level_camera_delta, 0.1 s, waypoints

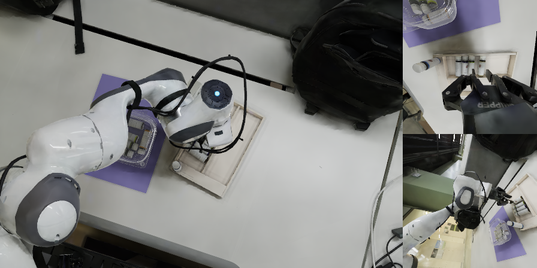R 17 1261 257, -4 100 -2, 53 4 85, 37. Camera 1334, -1 98 19, 100 1 0

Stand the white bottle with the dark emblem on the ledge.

R514508510487505475501
